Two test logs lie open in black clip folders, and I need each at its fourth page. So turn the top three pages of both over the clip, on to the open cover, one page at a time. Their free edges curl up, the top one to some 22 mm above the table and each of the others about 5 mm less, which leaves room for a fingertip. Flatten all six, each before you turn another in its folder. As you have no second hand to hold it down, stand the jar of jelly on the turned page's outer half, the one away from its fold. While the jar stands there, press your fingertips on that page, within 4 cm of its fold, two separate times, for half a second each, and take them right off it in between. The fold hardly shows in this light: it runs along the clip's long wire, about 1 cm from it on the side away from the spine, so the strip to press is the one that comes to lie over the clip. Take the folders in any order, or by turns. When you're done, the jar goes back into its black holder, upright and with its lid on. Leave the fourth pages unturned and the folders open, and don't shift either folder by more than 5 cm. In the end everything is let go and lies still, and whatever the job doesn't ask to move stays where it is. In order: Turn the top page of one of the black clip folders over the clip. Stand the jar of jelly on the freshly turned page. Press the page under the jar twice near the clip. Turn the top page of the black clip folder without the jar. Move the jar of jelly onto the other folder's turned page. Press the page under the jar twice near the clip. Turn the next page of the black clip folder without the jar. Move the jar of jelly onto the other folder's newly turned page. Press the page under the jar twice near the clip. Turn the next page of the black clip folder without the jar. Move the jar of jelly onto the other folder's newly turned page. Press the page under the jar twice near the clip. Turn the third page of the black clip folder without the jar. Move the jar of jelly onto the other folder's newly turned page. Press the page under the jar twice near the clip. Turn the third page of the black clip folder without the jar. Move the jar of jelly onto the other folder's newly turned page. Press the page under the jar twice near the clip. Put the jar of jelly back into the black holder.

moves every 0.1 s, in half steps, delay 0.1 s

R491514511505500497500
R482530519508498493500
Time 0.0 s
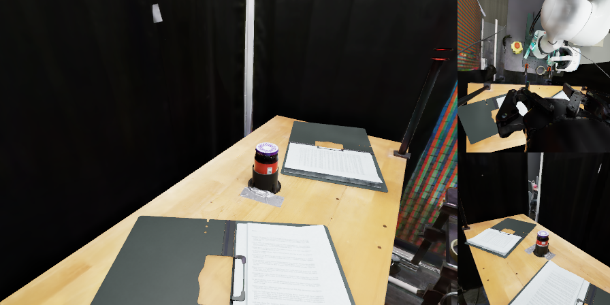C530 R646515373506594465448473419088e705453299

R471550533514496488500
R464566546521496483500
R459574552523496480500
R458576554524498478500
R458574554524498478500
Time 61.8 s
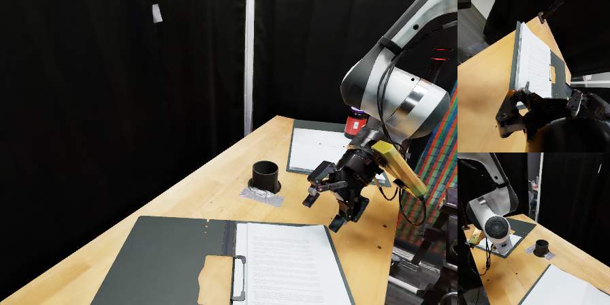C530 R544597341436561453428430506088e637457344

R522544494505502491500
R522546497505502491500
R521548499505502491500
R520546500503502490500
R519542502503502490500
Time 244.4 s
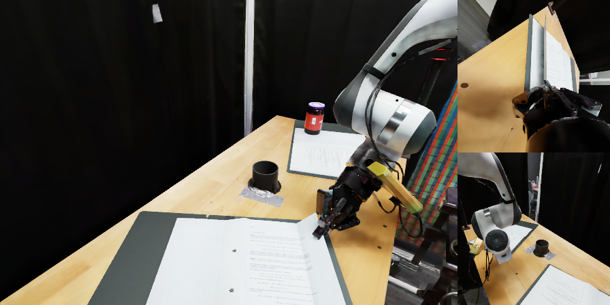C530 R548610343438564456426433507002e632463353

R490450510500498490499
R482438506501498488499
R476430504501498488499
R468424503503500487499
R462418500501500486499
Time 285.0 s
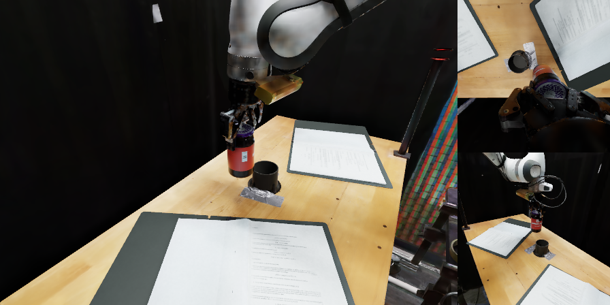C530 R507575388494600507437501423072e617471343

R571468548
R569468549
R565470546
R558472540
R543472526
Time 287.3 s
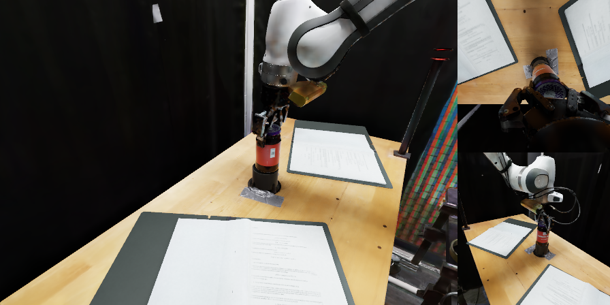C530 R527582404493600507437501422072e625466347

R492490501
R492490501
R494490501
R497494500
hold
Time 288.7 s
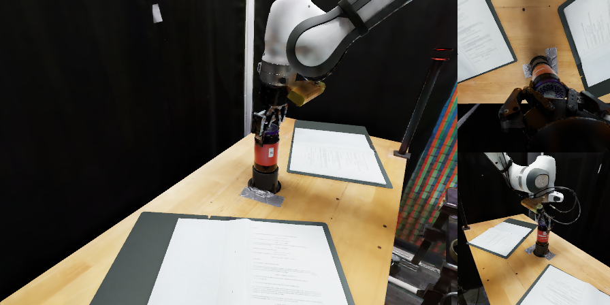C530 R526582404493600506437500422072e625466348

R499518502
R496518502
R496518502
R496522502
R496524502
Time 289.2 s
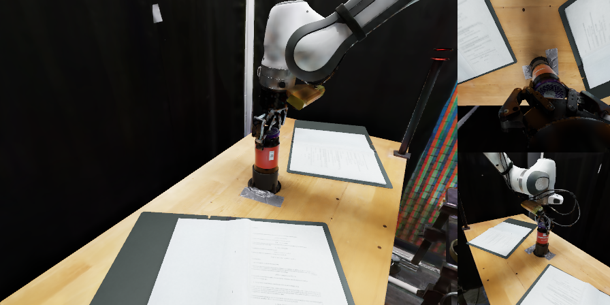C530 R526585404494600506437500422072e624467348

R494522501
R494522501
R493522502
R493520502
R493522502
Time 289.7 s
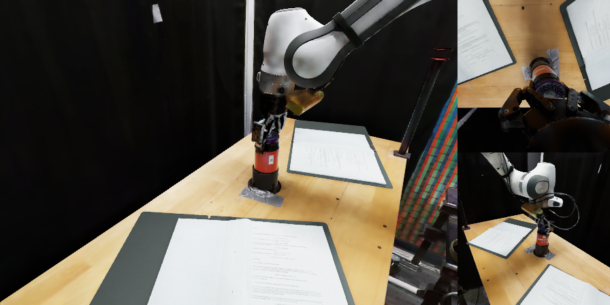C530 R526588404494600505437500422072e623469349

R493522502
R493520502
R493522502
R493522502
R495520503
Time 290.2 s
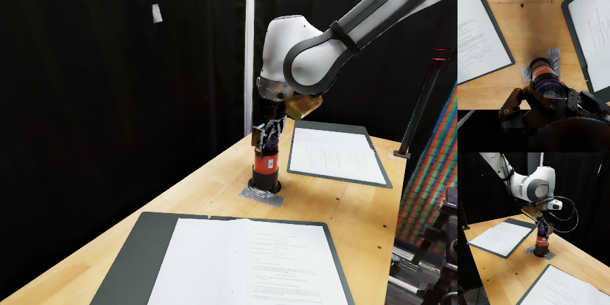C530 R526591404494600505437500422072e622470350

R495520503
R495522503
R493520502
R492522504
R492522504
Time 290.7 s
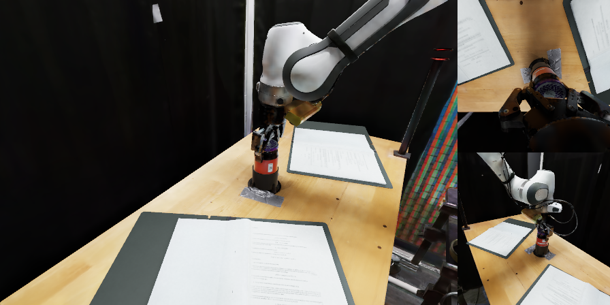C530 R526595404494600505437500422072e620472350

R492520504
R492520504
R492520504
R492520504
R492514504
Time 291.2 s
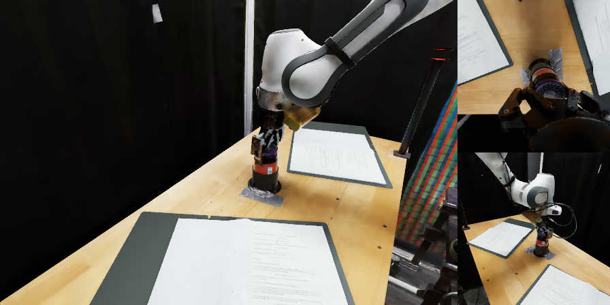C530 R526598404494600505437500422072e619473351

R492512504
R492512504
R492512504
R492512504
R500500500500500500490
R500500500
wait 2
R500500500500500500516
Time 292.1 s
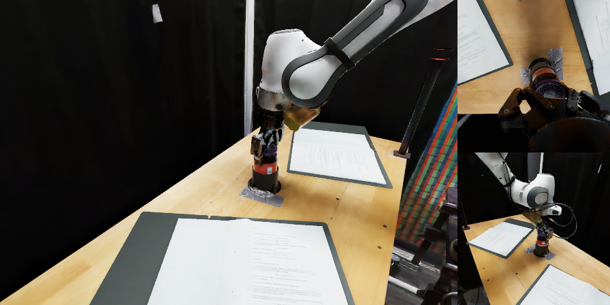C530 R526598404493600505437500422072e619473351

R500500500500500500516
R500500500500500500516
R504502498498500499510
R508506496
R508508496
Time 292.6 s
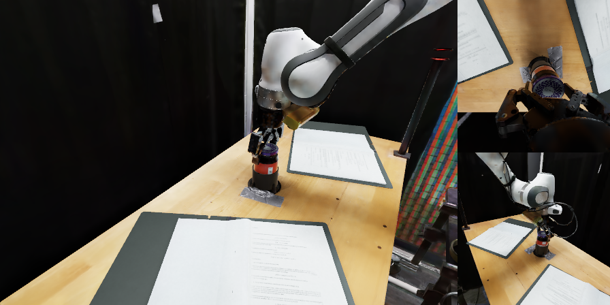C530 R525597404493600506437500422088e619473351

R508506496
R508504496
R505500497
R505498497
R505498497
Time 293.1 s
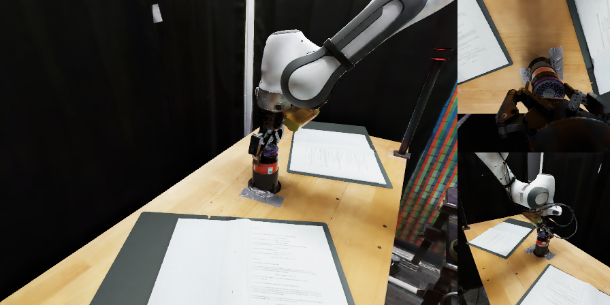C530 R525598404493600505437500422088e619473351

R505498497
R505484497
R504468498
R504442498
R502418497
R502404497
R504400495
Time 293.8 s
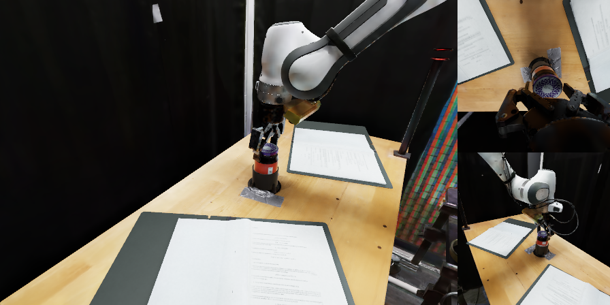C530 R525592404494600505437500422088e621471350

R505414497
R507430498
R506458499
R504478498
R503492500
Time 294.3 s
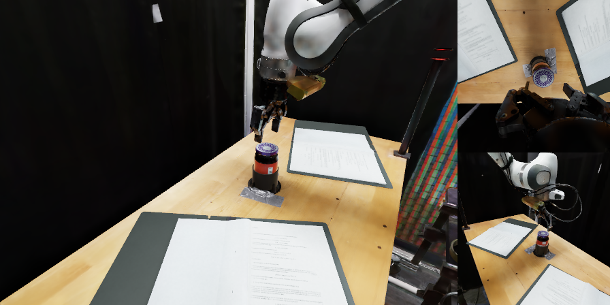C530 R526579404493600505437499422088e625466348

R503496500
R503496500
R503496500
R501496498
R501496498
R501496498
R501496498
R500496500
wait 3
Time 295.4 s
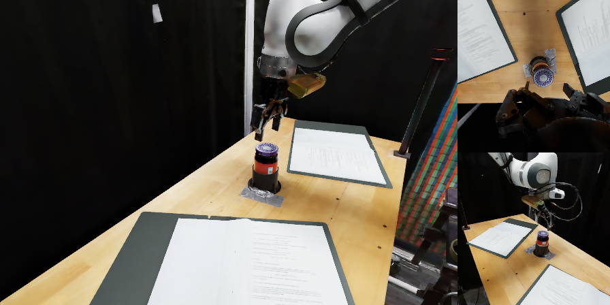C530 R526578404494600505437500422088e626465348

hold
hold
hold
hold
hold
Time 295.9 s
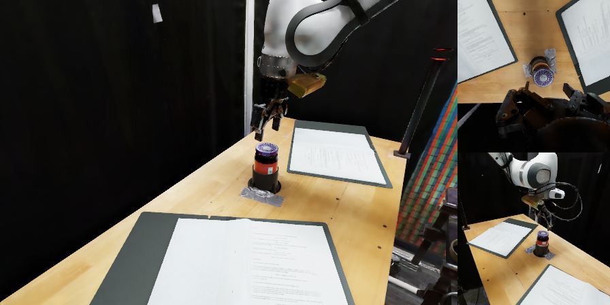C530 R526578404494600505437500422088e626465348

hold
hold
hold
hold
hold
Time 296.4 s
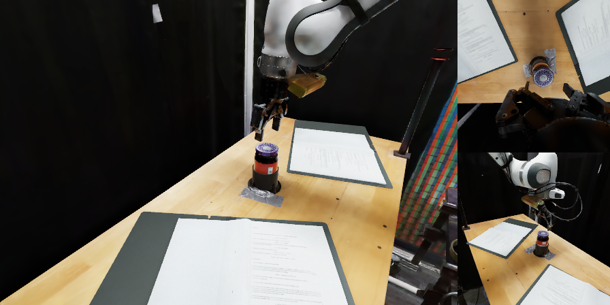C530 R526578404494600505437500422088e626465348

hold
hold
hold
hold
hold
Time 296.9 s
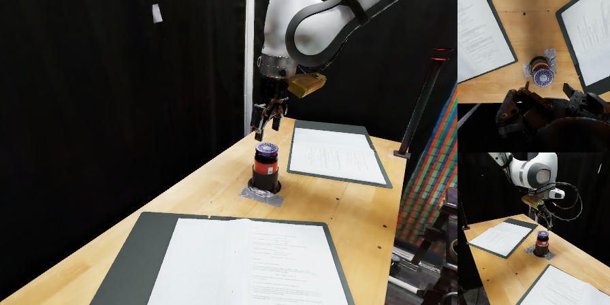C530 R526578404494600505437500422088e626465348

done
